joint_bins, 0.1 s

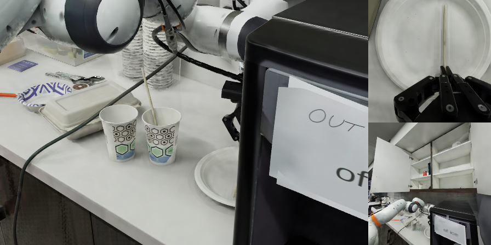R joints -1 61 -4 -62 -1 111 -27, 710 -58 34, -21 -6 -97, -40 92 3, 5. Camera -67 -542 636, 66 57 -50, 65 -76 0

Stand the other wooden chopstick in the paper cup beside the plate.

125 115 131 110 131 138 123 1
